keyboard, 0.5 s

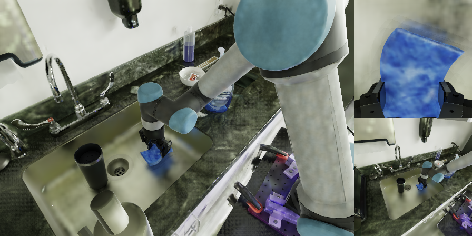R -86 674 517, 0 100 0, 85 0 -53, 51. Camera 576, 0 69 72, 100 1 0

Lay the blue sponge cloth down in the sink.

> f17 x40
